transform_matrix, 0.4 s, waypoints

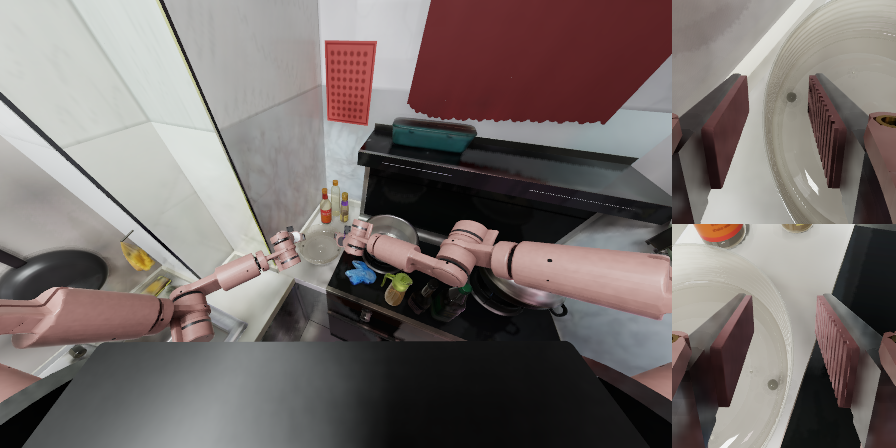R 639 -37 130, 75 5 -66, -4 -99 -12, 31. L 621 188 120, 62 6 -78, 24 -96 11, 30. Base. Camera 59 -1 812, 69 0 -72, 0 -100 0
right matrix: 0.665 -0.036 0.746 0.639 -0.113 -0.992 0.053 -0.037 0.739 -0.120 -0.664 0.130; gripper: 0.031
left matrix: 0.750 0.239 0.616 0.621 0.257 -0.964 0.061 0.188 0.609 0.113 -0.785 0.120; gripper: 0.030
base: 0.000 0.000 0.000

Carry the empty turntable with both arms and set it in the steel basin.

right matrix: 0.666 -0.036 0.745 0.647 -0.109 -0.993 0.050 -0.040 0.738 -0.114 -0.665 0.119; gripper: 0.030
left matrix: 0.749 0.242 0.617 0.625 0.263 -0.963 0.060 0.190 0.609 0.117 -0.785 0.114; gripper: 0.029
